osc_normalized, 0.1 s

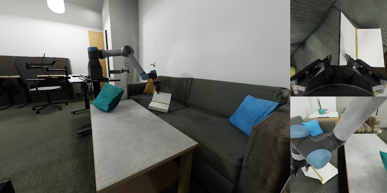R 506 662 127, 12 27 -96, 54 -83 -16, 50. Camera 1516 -378 422, -76 60 -24, 62 78 0

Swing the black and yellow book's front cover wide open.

[-0.008, 0.006, -0.007, -0.006, -0.010, 0.000, -0.18]
